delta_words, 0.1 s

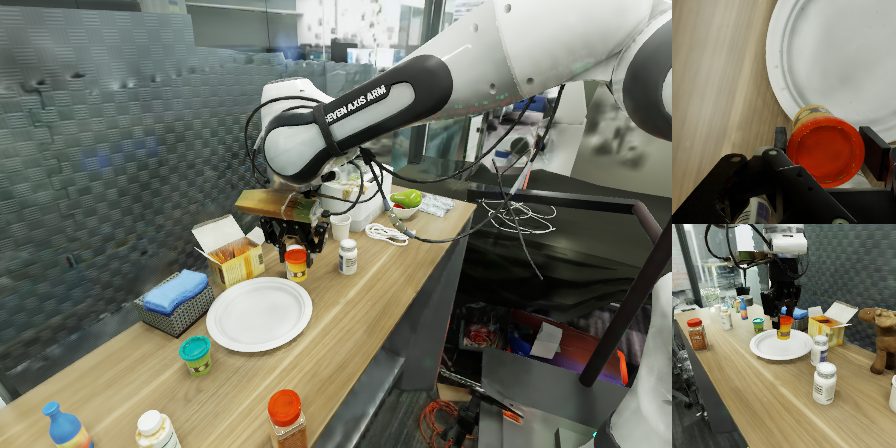R -81 406 564, -1 100 -3, -95 0 31, 51. Camera 530, 0 49 87, 100 0 0

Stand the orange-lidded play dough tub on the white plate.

R left 21 down 13 near 31 tipaway 2 cw 1 close 40
